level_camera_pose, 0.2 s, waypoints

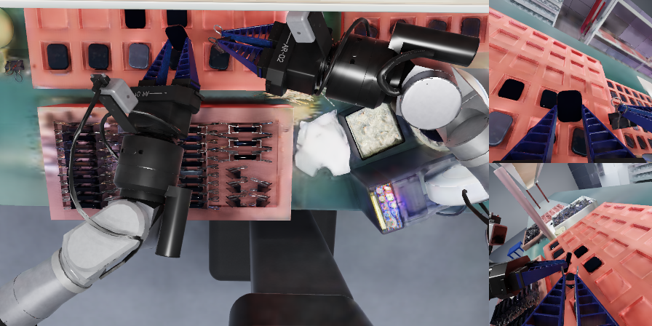R -28 567 55, -94 22 26, 34 47 81, 15. L -104 596 49, 16 34 93, 88 -48 3, 34. Camera 788, 0 97 -22, 100 0 0
R493642264406522526534547581015 L474649262516534593588452503034

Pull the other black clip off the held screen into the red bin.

R496645257406527522532541585000 L476649264516539591590457503020
